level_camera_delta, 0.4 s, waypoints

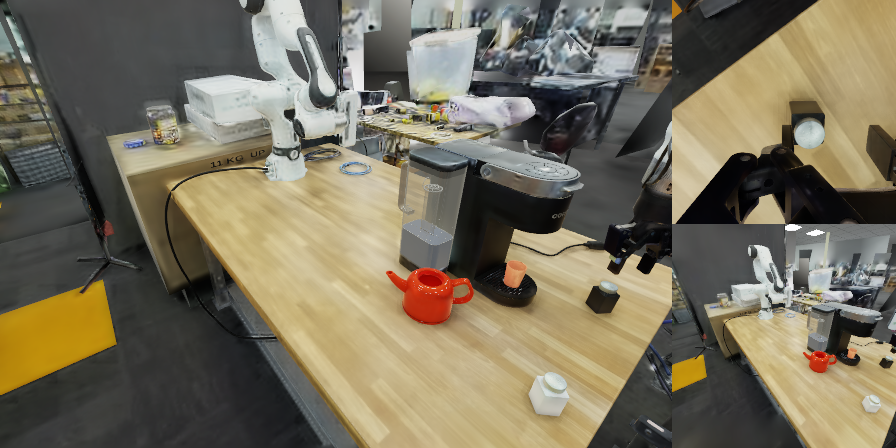R 571 406 512, -4 100 -2, -100 -4 -4, 57. Camera 536, -1 50 87, 100 2 0

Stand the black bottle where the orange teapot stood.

R505527523502499496499
